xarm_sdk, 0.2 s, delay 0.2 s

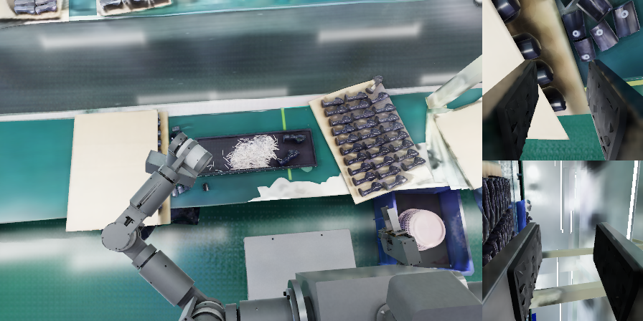R 244 -209 107, 95 21 25, -25 0 97, 31. L 400 520 102, -13 29 -95, -35 -91 -23, 28. Camera 168 293 1139, 27 -2 -96, -8 -100 0
right.set_servo_cartesian([243.9, -208.9, 107.1, 75.7, 3.0, 101.8])
right.set_gripper_position(304)
left.set_servo_cartesian([399.6, 519.7, 102.1, -166.5, 12.4, -17.9])
left.set_gripper_position(275)

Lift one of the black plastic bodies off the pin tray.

right.set_servo_cartesian([244.0, -209.0, 107.3, 75.7, 3.0, 101.8])
right.set_gripper_position(289)
left.set_servo_cartesian([508.2, 341.1, 78.3, -167.0, 3.1, -50.7])
left.set_gripper_position(270)
